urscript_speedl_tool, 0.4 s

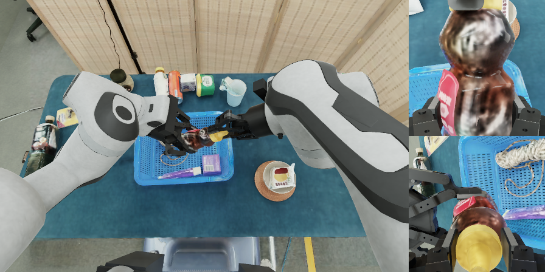R 32 526 227, -74 66 6, 66 75 -6, 37. L -42 584 228, 66 75 -5, -8 0 -100, 51. Camera 834, -1 92 38, 100 1 0

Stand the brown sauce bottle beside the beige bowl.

speedl(in_tool([-0.001, 0.002, 0.002, 0.00, 0.00, 0.00]), a=5) # right
rq_move(255) # right
speedl(in_tool([0.001, -0.001, -0.001, 0.00, 0.01, 0.01]), a=5) # left
rq_move(0) # left
